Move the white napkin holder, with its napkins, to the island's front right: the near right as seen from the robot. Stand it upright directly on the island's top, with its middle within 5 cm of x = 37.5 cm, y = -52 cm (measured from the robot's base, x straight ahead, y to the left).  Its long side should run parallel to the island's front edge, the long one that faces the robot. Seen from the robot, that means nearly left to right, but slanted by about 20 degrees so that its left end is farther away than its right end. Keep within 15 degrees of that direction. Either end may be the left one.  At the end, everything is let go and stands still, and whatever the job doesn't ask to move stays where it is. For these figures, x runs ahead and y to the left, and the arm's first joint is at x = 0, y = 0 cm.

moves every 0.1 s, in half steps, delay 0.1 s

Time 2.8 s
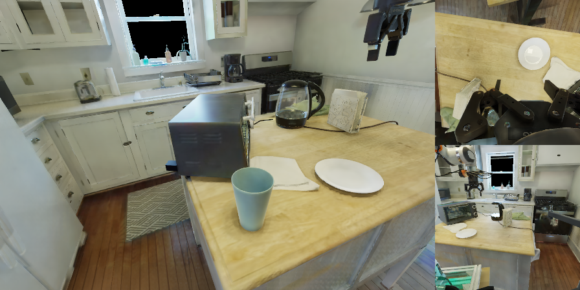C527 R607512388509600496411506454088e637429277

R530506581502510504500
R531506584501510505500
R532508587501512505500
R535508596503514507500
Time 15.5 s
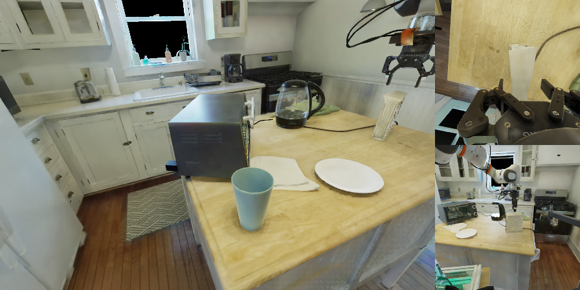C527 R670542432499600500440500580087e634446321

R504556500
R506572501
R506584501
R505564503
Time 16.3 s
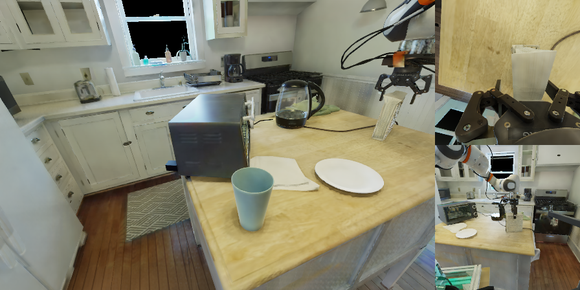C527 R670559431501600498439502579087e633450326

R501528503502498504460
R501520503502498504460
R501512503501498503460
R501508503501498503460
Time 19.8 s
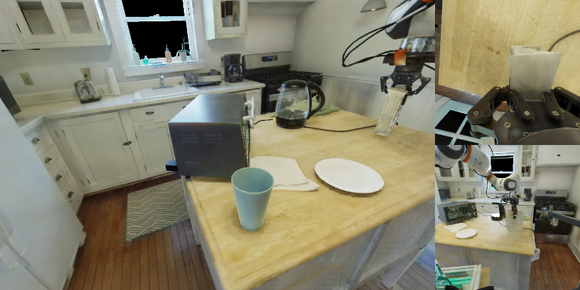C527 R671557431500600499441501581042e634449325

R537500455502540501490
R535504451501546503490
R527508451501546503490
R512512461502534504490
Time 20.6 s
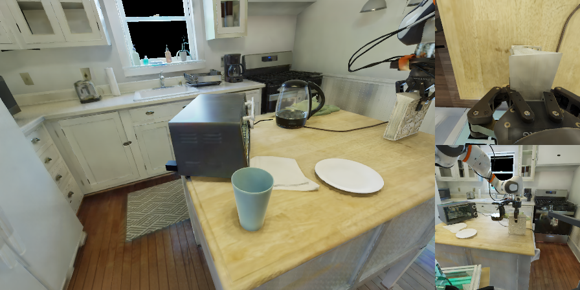C527 R680561424502600498467503594042e635448324

R485516493504504505490
R486512496504502505490
R484510495
R485508493502502504540
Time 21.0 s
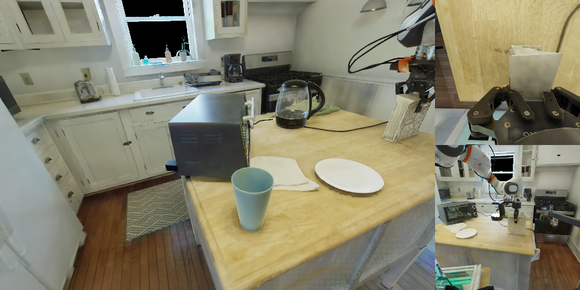C527 R680562424502600498468502595042e635448324

R485506493502502504540
R485504493502502504540
R485504491501502505538
R486494489500502504529
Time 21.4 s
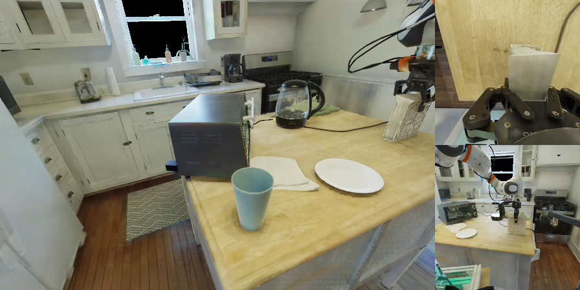C527 R680561424502600499468501595068e635448324

R486484489500502504520
R487450487500502504510
R486420485
R487390483495500504500
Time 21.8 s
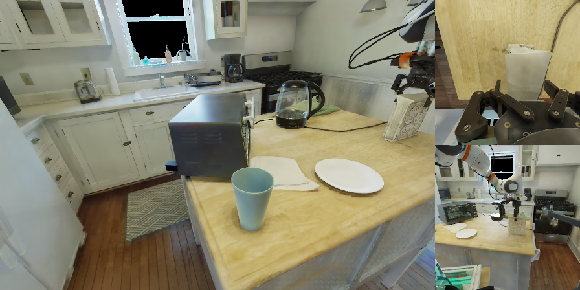C527 R680557426501600501468499595088e635447322

R488370481493500503500
R489406479493500503500
R489450479493500503500
R489494479492500502500
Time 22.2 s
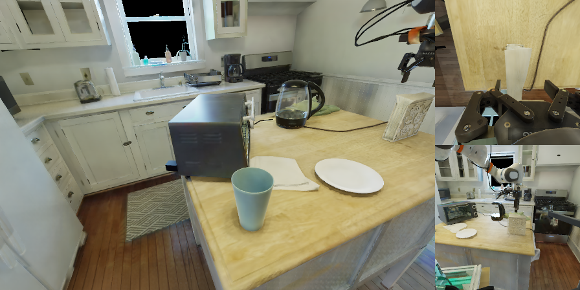C527 R679537426500600503468497595088e636442316

R491518480492500502500
R491524483491500499500
R493522484493500500500
R494520487494500499500
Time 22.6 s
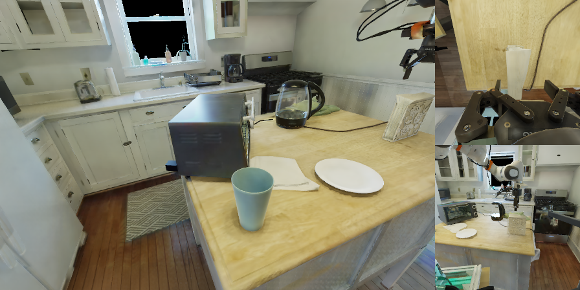C527 R679538424500600501468499595088e637442315

R496514491
R499506495
hold
R501496498
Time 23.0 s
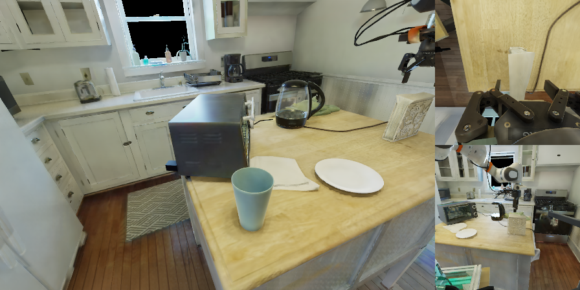C527 R678540423500600499468501595088e636442316

R503496499
hold
hold
hold
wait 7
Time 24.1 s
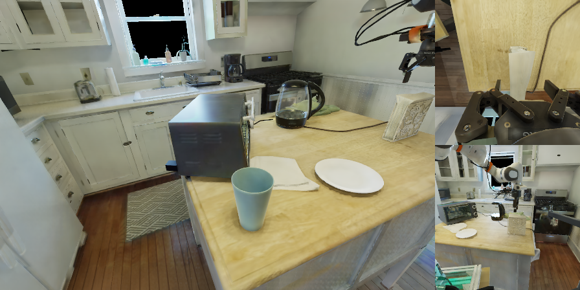C527 R678540423500600499468501595088e636442316

hold
hold
hold
hold
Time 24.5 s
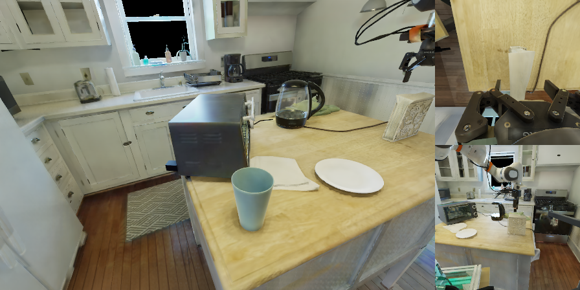C527 R678540423500600499468501595088e636442316

hold
hold
hold
hold
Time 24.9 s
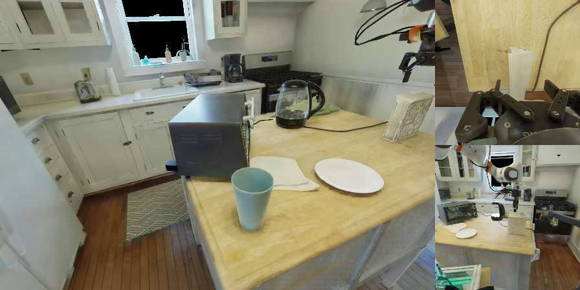C527 R678540423500600499468501595088e636442316

hold
hold
hold
hold
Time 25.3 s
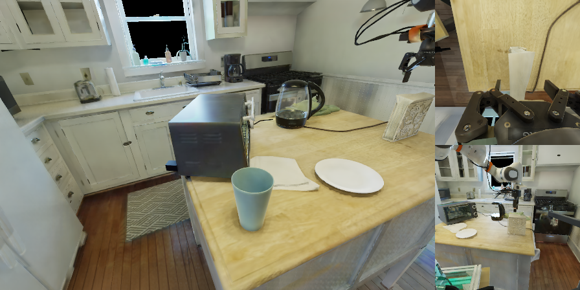C527 R678540423500600499468501595088e636442316

done
